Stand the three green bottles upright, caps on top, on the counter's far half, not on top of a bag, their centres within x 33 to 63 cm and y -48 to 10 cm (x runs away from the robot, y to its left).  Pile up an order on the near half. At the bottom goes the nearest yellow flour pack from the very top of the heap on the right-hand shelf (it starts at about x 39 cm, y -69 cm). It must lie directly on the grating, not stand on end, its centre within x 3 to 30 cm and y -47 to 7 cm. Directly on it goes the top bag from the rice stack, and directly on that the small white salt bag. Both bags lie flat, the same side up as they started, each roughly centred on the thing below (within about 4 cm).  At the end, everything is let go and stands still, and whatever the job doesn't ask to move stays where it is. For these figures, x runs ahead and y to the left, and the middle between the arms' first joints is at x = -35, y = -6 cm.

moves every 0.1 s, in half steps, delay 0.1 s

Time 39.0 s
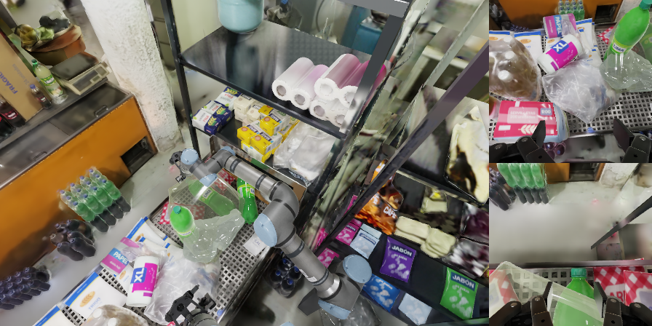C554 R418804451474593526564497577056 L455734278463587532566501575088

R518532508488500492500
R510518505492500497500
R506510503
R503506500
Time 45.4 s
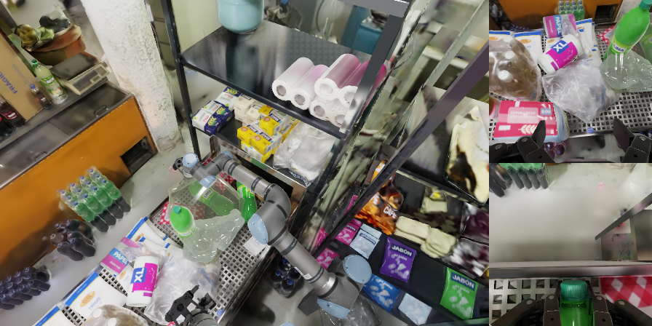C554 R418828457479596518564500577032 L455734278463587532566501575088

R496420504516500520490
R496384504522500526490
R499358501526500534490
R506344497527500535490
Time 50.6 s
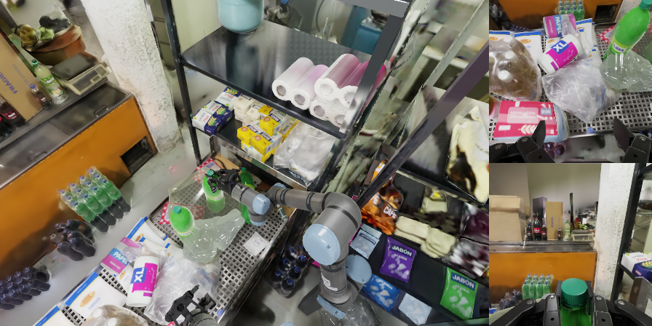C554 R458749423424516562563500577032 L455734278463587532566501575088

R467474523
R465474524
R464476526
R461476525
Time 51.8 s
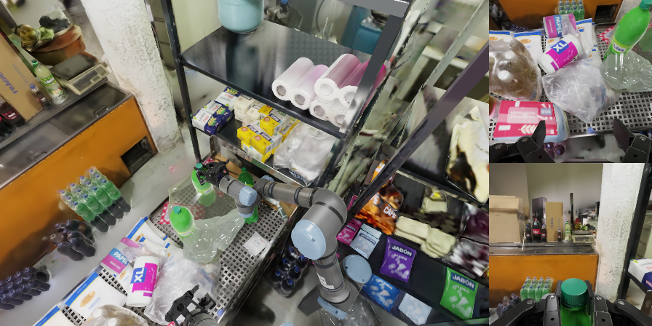C554 R444748431424516562563500577032 L455734278463587532566501575088

R464484526
R464484526
R461486525
R461488525
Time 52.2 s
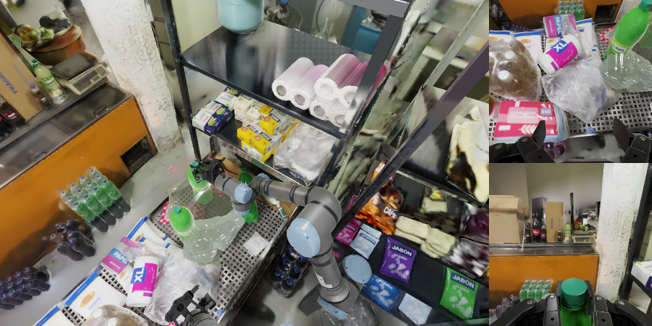C554 R439748434424516562563500577032 L455734278463587532566501575088

R462488524
R467488523
R471488519
R475490517
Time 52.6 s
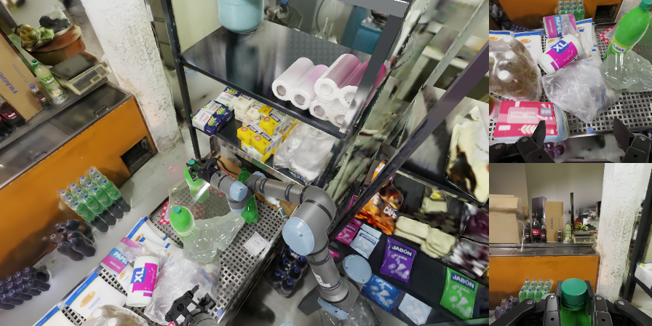C554 R434749437424516562563500577032 L455734278463587532566501575088

R477490516
R478492515
R483492513
R484492512
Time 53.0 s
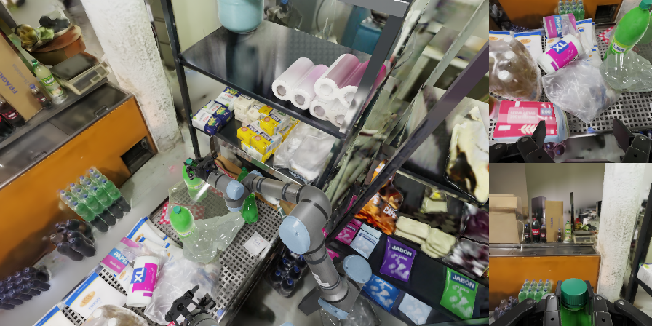C554 R431750439424516562563500577032 L455734278463587532566501575088

R485490511
R487490509
R488488508
R490488507
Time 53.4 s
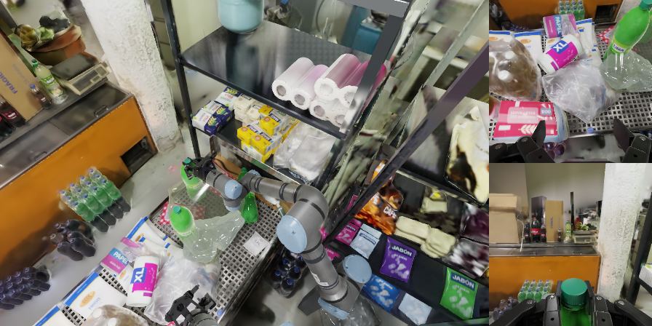C554 R429751441424516562563500577032 L455734278463587532566501575088

R493488507
R493486507
R494486505
R496484504
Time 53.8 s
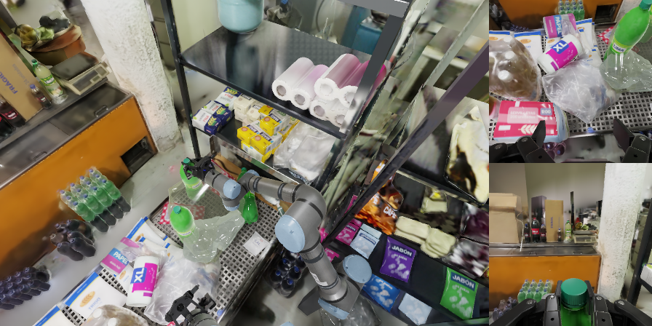C554 R428752442424516562563500577032 L455734278463587532566501575088

R496484504
R497484503
R497484503
R497486503
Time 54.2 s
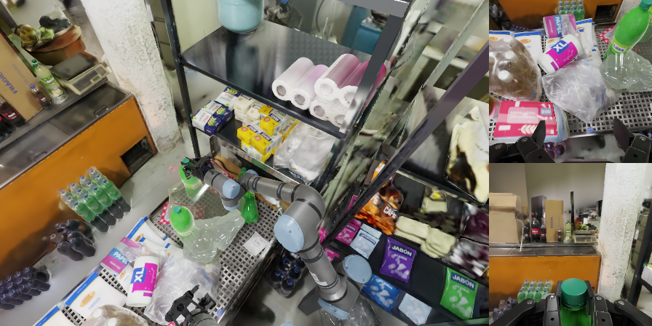C554 R427752442424516562563500577032 L455734278463587532566501575088

R497486503
R497486503
R497484503
R497484503
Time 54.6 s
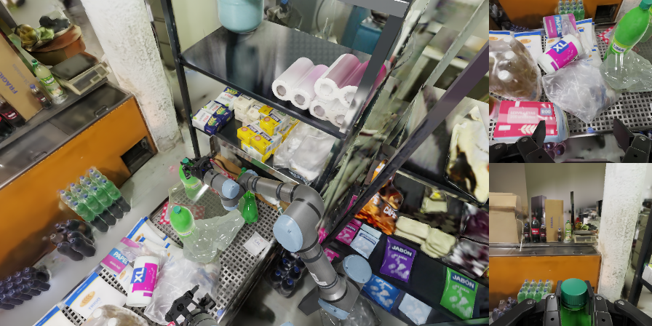C554 R426753443424516562563500577032 L455734278463587532566501575088

R497486503
R496488504
R498488504
R498488504
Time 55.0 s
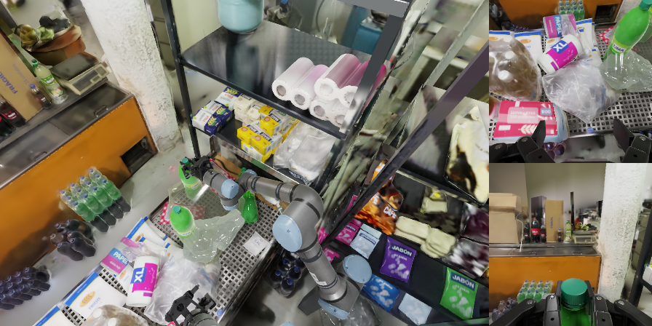C554 R425753443423516562563500577032 L455734278463587532566501575088

R500488503
R501488501
R501488501
R503488500
R503488500
R503488500
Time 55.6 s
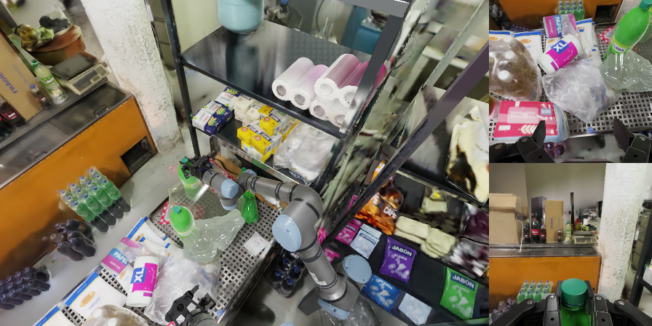C554 R425753443423515562563500577032 L455734278463587532566501575088

R503488500
R503490500
R501492499
R500494500
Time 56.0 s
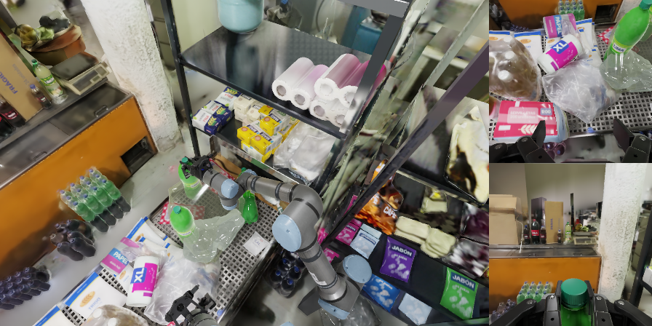C554 R425752443423515563563500577032 L455734278463587532566501575088

R500494500
hold
hold
R500502500
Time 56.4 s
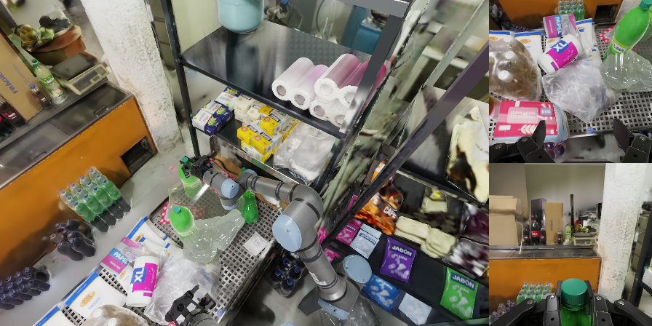C554 R425751443423514563563500577032 L455734278463587532566501575088

R500506500
R500510500
R500510500
R500512500
R500514500
R500514500
R500518500
R500520500
